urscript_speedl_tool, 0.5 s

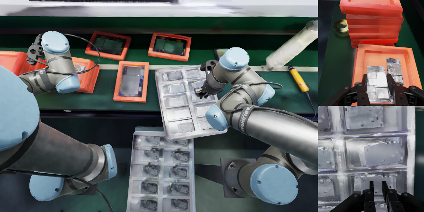R 221 698 306, -4 100 4, 99 4 13, 20. L -505 649 414, -55 82 18, 12 -13 98, 43. Camera 751, 0 94 34, 100 0 0

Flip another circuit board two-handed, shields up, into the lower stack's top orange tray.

speedl(in_tool([-0.001, 0.000, -0.005, 0.00, 0.00, 0.00]), a=5) # right
rq_move(81) # right
speedl(in_tool([0.012, 0.004, 0.020, 0.02, 0.25, 0.05]), a=5) # left
rq_move(162) # left
